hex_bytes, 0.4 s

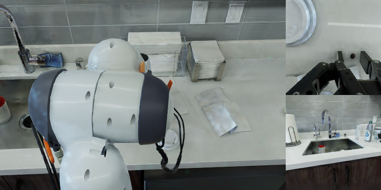R -9 846 653, 2 100 0, -100 2 -8, 35. Camera 862, 0 72 70, 100 0 0

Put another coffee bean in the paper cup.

8028027FC80080080098A
